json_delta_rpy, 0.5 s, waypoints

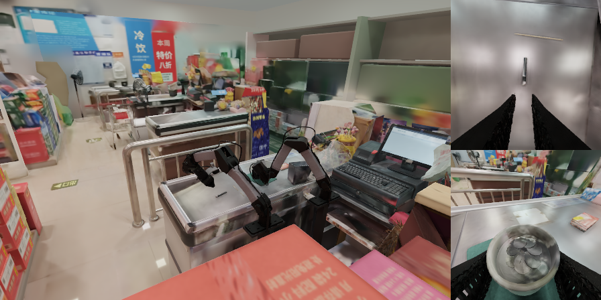R 433 -74 62, 84 -47 -29, -46 -88 8, 77. L 423 312 74, 1 -58 -81, -100 -4 2, 28. Camera -743 891 836, 80 -47 -37, -50 -87 0

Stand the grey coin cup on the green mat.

{"right": {"position": {"x": -9.3, "y": 1.7, "z": -1.2}, "rotation": {"roll": 0.9, "pitch": -8.0, "yaw": -6.9}, "grip": 0.66}, "left": {"position": {"x": 0.0, "y": -0.2, "z": 0.2}, "rotation": {"roll": -0.1, "pitch": 0.1, "yaw": 0.0}, "grip": 0.30}}
